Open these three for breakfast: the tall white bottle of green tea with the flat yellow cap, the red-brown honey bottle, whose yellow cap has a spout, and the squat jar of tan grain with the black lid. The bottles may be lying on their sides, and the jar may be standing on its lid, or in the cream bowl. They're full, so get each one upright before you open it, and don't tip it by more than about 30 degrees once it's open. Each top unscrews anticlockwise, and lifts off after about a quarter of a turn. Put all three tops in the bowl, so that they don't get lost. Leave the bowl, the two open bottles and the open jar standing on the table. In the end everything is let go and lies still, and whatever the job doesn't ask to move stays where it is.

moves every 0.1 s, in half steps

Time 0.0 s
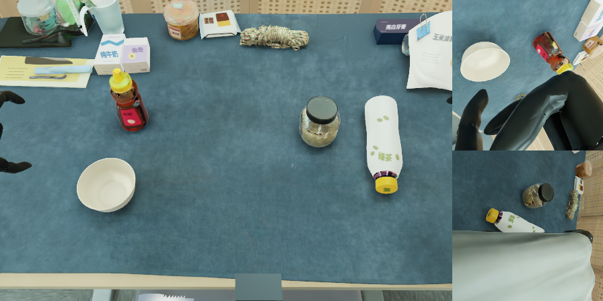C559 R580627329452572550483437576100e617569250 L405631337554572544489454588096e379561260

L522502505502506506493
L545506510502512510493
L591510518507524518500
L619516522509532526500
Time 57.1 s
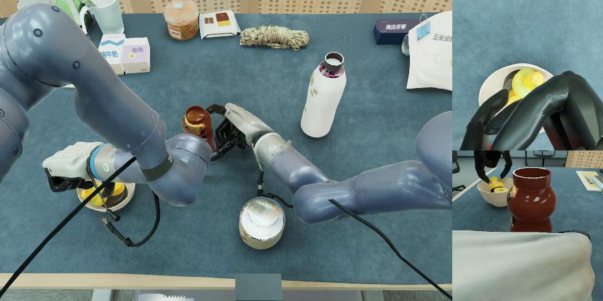C559 R480666357407534490490500599086e559592296 L427662328501600501415500552046e450564314

R567476509 L480446509518526493540
R589466512 L469440516531542488540
R579472512 L458444506532550490524
R554480507 L458448508532550492511
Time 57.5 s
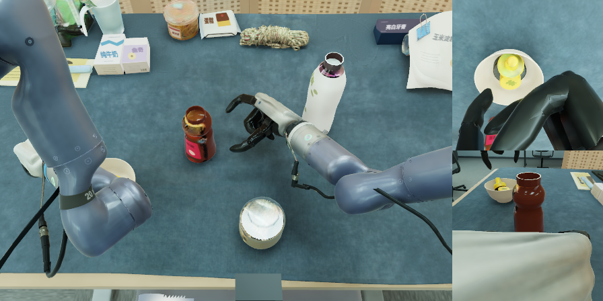C559 R494661359407534491490500600086e570586298 L421651332513596523432492573087e443559315

R522490501 L468462502522538495506
R508496502 L478476499514526497500
L490488500508512498500
L496496498
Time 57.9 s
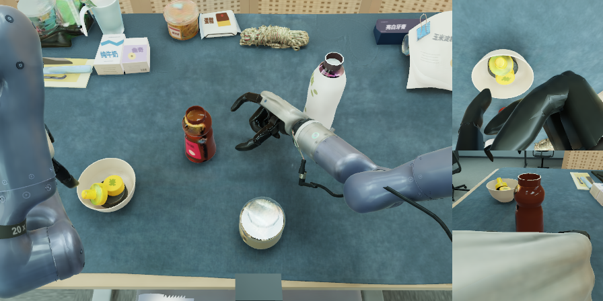C559 R496660359407535491490500600086e572585298 L417646332519594529444486581089e439564314

hold
hold
hold
hold
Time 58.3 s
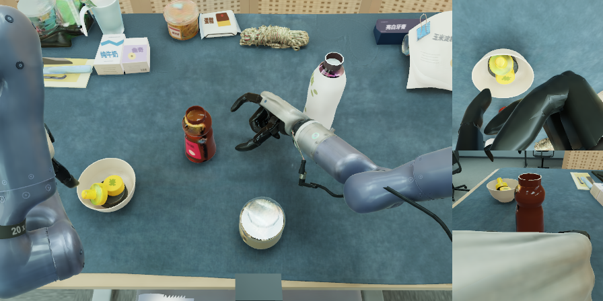C559 R496661359407535491490500599086e572585298 L417646332520594529444486581089e439564314

hold
hold
hold
hold
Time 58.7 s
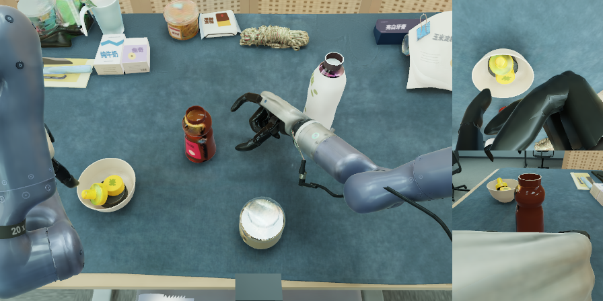C559 R496660359407534491490500599086e572585298 L417646332520594529444486581089e439564314

hold
hold
hold
hold
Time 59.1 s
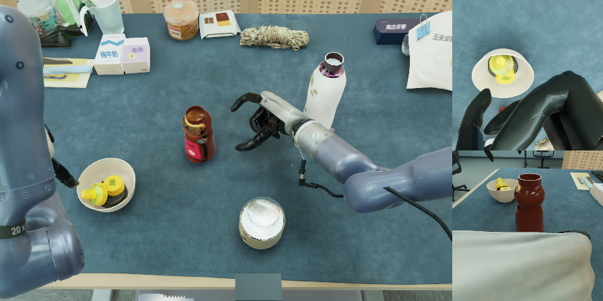C559 R496660359407534491490500599086e572585298 L417646332520594529444486581089e439564314

done
